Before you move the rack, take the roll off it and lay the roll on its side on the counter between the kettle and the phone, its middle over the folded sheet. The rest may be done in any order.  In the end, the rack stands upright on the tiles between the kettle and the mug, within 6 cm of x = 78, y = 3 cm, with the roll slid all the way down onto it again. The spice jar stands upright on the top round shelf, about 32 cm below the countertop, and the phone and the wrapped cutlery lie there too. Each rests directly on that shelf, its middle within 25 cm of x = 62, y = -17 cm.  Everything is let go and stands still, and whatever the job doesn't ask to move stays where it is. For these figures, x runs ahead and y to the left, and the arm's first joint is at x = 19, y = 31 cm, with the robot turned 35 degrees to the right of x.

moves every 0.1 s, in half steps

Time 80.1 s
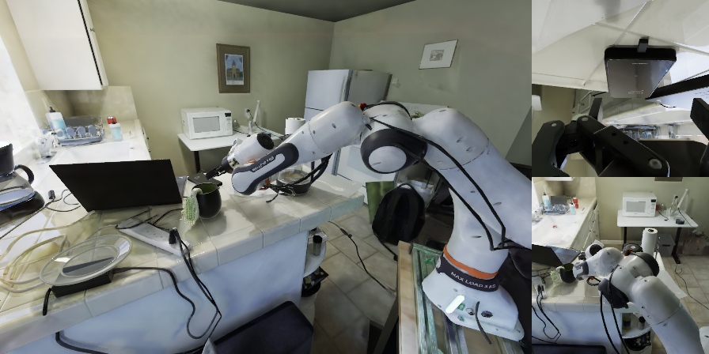C524 R444599466436559549440500420088e573530377

R497504502
R497504502
hold
hold
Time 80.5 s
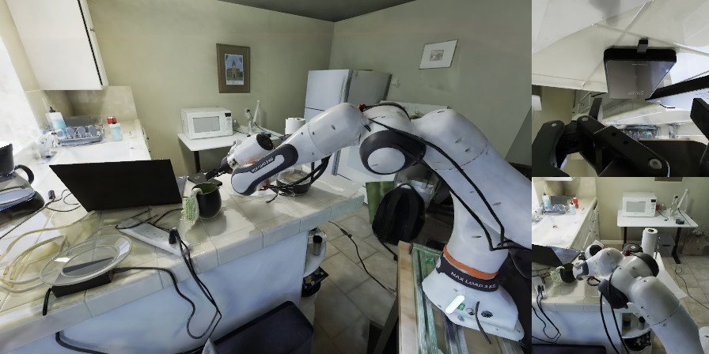C524 R443599466435559549439500420088e572531377

hold
hold
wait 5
R498524501
R495544506
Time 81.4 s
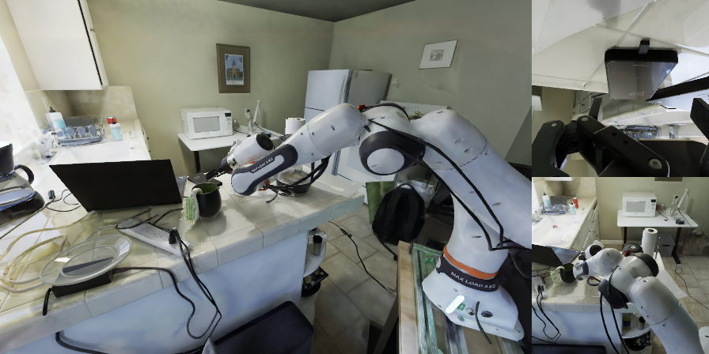C524 R444600466436559549439500420088e572532377

R495544506
R489548508
R485540510502502503500
R483534510
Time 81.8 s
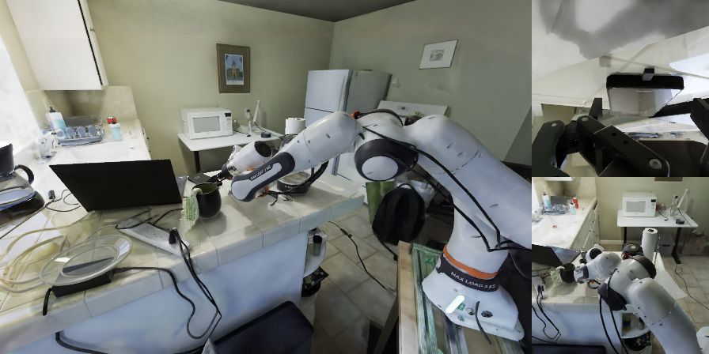C524 R443608467437561549439501421088e570536378

R483528510
R482518513
R482512515
R483506517
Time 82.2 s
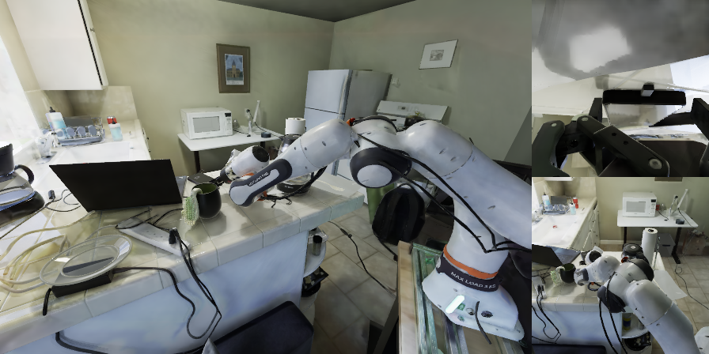C524 R441612468437560549439501421088e569540379

R483506517
R483508517
R485508513
R488506511
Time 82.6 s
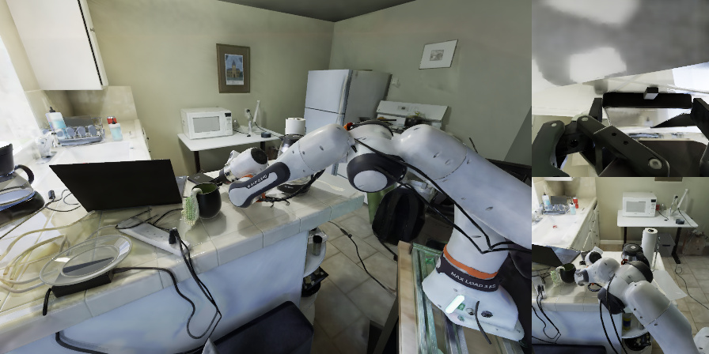C524 R440613470437559550439501421088e568543380

R491502509
R495500506
R496498505
R498498504
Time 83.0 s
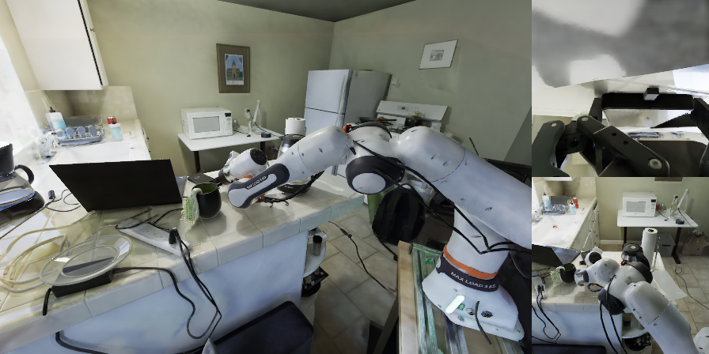C524 R439613470436559550439501421088e567545381

hold
hold
hold
hold
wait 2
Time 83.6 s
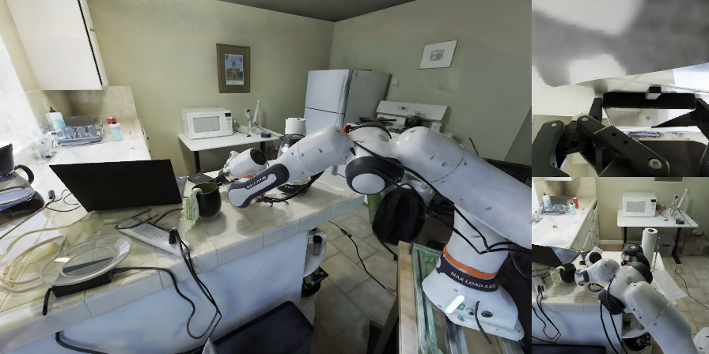C524 R439613471436559550439501421088e567545381

R502500499500500500460
R502500499500500500460
R502500499500500500460
R500500500500500500460
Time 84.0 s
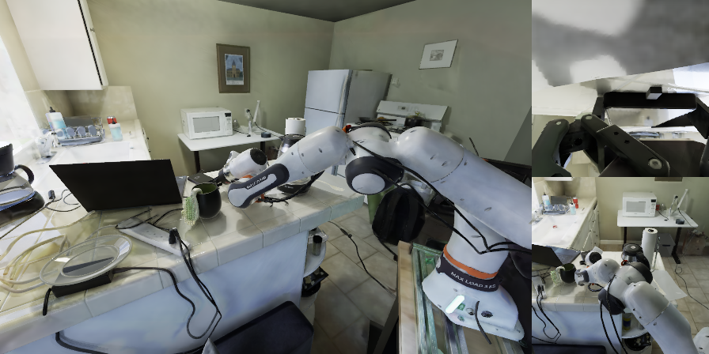C524 R439613471436559550439500421083e567545381

R500500500500500500460
R500500500500500500460
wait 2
R508468494
R514438488
R521400485
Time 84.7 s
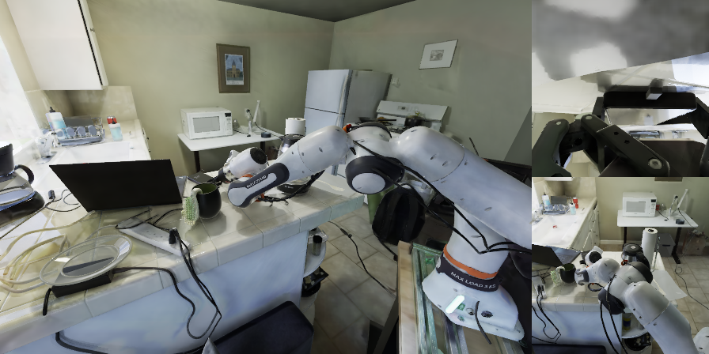C524 R439611471436558550438501421084e568543381

R528370480497498500490
R532346482496496498490
R538336488497492495490
R539334497497490492490
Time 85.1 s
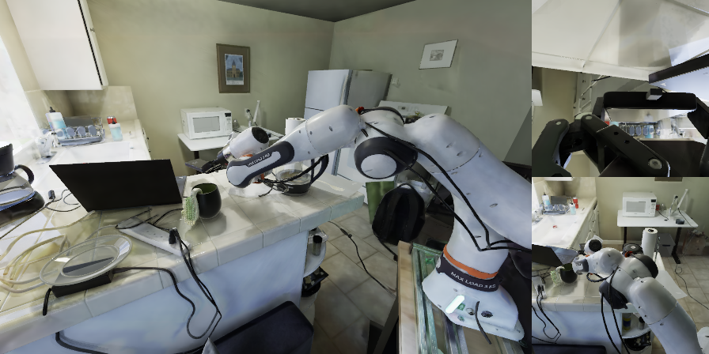C524 R439590471435558549439498421084e572533379

R538336502499488491490
R540340511499486491490
R540344516501484492490
R550350526503482493490
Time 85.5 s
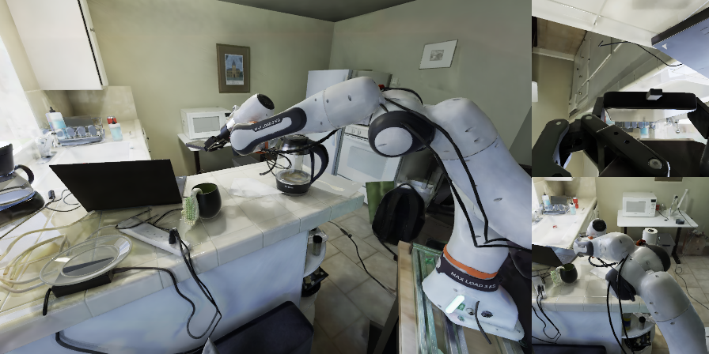C524 R444567474434560545443499418084e579521381

R556354531501482494490
R576368542502482496490
R591380549502482496490
R593408545500484497490
